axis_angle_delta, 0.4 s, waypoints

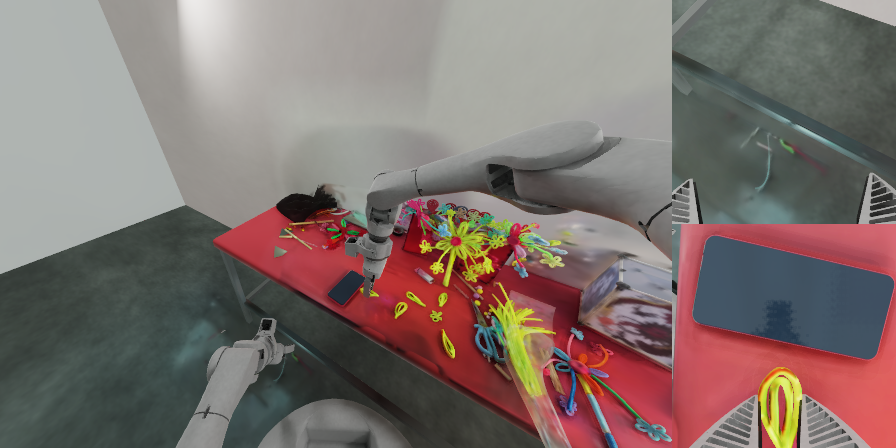R 523 -91 50, 0 -1 -100, 91 -41 1, 28. L 438 245 -195, 50 3 -87, 2 -100 -2, 119. Base. Camera 46 28 646, 83 1 -55, 3 -100 3

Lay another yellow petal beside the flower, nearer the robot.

right position: -0.4 0.4 0.4; rotation: 0.01 0.03 1.00 29.3; gripper: 2.5
left position: 0.0 0.0 0.0
base: 0.0 0.0 0.0
